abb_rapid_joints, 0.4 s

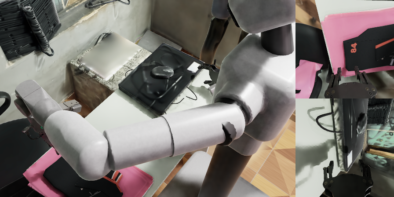R joints -51 45 -22 -133 -64 41 5, 271 -213 66, 85 3 -53, 53 2 85, 72. L joints -101 59 123 -71 -16 8 -69, 457 443 109, 0 0 -100, -100 1 0, 39. Camera -109 616 1002, 40 -48 -78, -77 -64 0
T_ROB_R: MoveAbsJ [-50.7,44.7,-22.0,-132.8,-64.0,41.5,4.6], vmax, fine, tool0;
T_ROB_R: g_MoveTo 72.3;
T_ROB_L: MoveAbsJ [-100.6,59.2,123.2,-71.0,-16.3,7.5,-69.4], vmax, fine, tool0;
T_ROB_L: g_MoveTo 38.6;

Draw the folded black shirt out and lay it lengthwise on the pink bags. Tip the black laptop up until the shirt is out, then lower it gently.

Stop;
